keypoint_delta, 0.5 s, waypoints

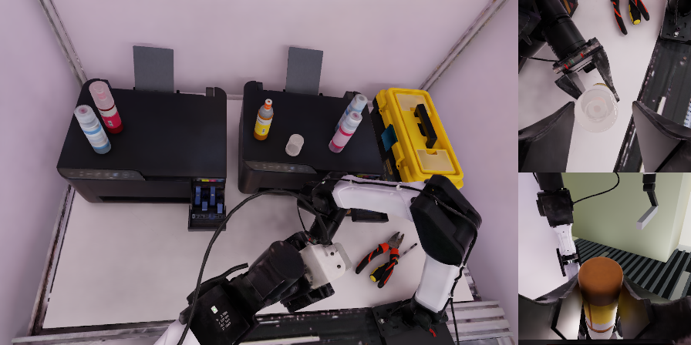R 190 677 140, -50 29 -81, 83 -9 -55, 35. L 178 588 129, 78 48 39, 43 4 -90, 60. Camera 821, 13 86 50, 99 -15 0

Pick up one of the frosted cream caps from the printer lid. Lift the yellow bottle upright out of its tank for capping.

R500500500529497481471503519 L532491468459479626378508555
